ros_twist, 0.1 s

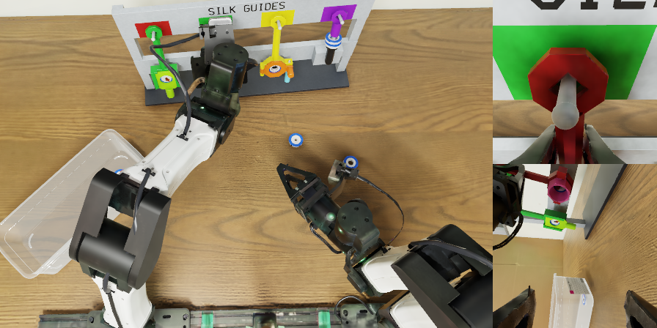R 282 -48 117, 76 61 -20, -6 -24 -97, 57. L 537 84 194, 93 8 -36, 8 -100 -1, 14. Camera 43 39 904, 32 -1 -95, -2 -100 0

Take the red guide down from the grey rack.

right_twist: {linear: {x: 0.000, y: 0.000, z: 0.000}, angular: {x: 0.00, y: 0.00, z: 0.00}}
right_gripper: {position: 0.058}
left_twist: {linear: {x: -0.006, y: -0.001, z: 0.000}, angular: {x: 0.00, y: 0.00, z: 0.00}}
left_gripper: {position: 0.000}
